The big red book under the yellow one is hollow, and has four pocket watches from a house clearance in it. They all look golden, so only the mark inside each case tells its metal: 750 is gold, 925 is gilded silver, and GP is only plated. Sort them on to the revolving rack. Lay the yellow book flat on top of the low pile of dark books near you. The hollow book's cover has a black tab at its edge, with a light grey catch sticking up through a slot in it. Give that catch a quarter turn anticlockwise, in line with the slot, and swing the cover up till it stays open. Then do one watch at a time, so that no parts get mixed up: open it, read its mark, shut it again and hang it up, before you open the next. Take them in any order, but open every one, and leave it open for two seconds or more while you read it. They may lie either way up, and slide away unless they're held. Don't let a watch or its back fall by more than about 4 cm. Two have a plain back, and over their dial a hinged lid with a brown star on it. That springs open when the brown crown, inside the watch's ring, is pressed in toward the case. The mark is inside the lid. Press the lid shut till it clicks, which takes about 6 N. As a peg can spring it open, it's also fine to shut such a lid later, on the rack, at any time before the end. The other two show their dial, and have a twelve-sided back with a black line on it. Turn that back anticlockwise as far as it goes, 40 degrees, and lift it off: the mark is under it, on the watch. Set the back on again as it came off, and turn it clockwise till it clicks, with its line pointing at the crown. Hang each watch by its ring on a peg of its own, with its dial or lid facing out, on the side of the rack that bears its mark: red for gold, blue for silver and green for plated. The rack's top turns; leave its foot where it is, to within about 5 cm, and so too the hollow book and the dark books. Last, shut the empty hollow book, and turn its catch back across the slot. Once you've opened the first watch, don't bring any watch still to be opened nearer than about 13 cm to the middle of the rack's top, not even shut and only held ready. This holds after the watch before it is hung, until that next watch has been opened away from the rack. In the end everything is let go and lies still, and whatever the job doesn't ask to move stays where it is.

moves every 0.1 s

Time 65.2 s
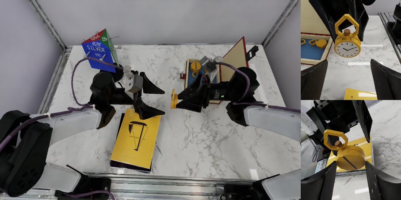C561 R516631318400500506506550586051 L508632317600500497497500400077

R500504498499497500490
R500505500
R500504501
R500501501
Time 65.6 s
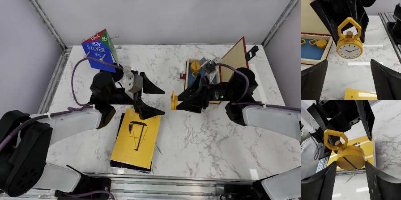C561 R516632317400500503503551586051 L508632317600500497497500400077

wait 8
L504499500501499500500
L508498501
L508497501
L511497499501500499500
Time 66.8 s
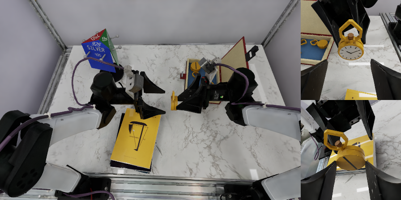C561 R516633317400500503503551586051 L509632317600500498498500400077

L512498498
L512500498
L512500498
L512499498
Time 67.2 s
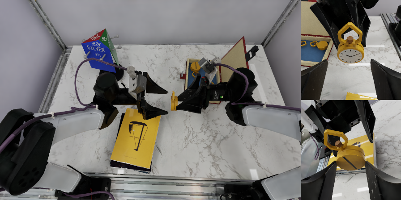C561 R516633317400500503503552585051 L511632317600500498498501400077

L512498497
L512499497499502500500
L510499497
L508499498
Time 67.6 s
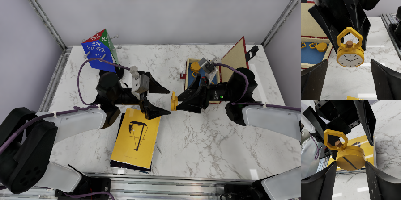C561 R516633317400500503503552585051 L513632317600499498498501400077

L506500497
L505500497
L505500497
L505500497
L504500498
L502501499
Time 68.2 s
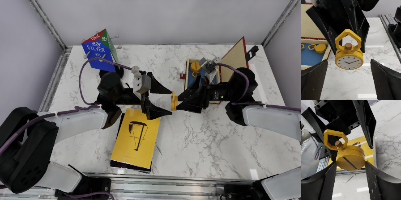C561 R516632317400500503503552586051 L514631316600499496497501400077

hold
hold
hold
hold
L500501499500500500461
